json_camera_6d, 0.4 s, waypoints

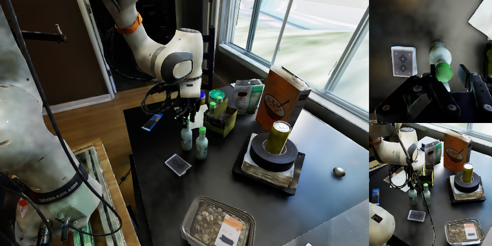R 15 -2 738, 0 76 65, 66 -49 57, 42. Camera 627, -2 -76 -65
{"arm": {"position": [0.015, -0.002, 0.738], "rotation": [-0.749, -0.428, 0.505, 0.662, -0.489, 0.567], "gripper": 0.042}}

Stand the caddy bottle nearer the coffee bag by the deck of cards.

{"arm": {"position": [0.014, -0.055, 0.692], "rotation": [-0.749, -0.422, 0.511, 0.662, -0.494, 0.563], "gripper": 0.074}}
